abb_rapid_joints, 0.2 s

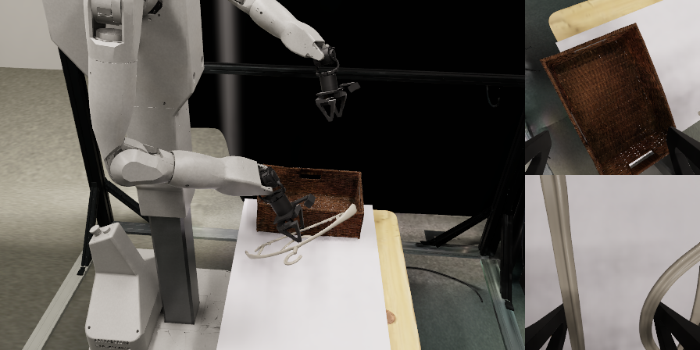R joints 7 -11 29 79 -34 -27 -41, 458 -132 161, 55 -20 -81, -14 -98 15, 66. L joints 41 59 -70 -93 84 46 -5, 558 250 386, 23 -37 -90, -41 -88 26, 89. Torso joints -30. Base. Camera 463 -1437 1277, -8 82 -56, 100 9 0
T_ROB_R: MoveAbsJ [6.6,-10.6,28.5,79.1,-33.6,-27.5,-41.4], vmax, fine, tool0;
T_ROB_R: g_MoveTo 66.4;
T_ROB_L: MoveAbsJ [41.0,58.9,-69.6,-93.2,84.5,45.8,-4.9], vmax, fine, tool0;
T_ROB_L: g_MoveTo 89.3;
Set_torso [-30.0];
Set_base [0.0,0.0,0.0];

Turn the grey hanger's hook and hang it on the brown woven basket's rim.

T_ROB_R: MoveAbsJ [6.8,-13.5,33.1,80.9,-29.3,-26.6,-39.0], vmax, fine, tool0;
T_ROB_R: g_MoveTo 59.3;
T_ROB_L: MoveAbsJ [42.4,59.1,-73.2,-93.3,85.4,44.6,-5.0], vmax, fine, tool0;
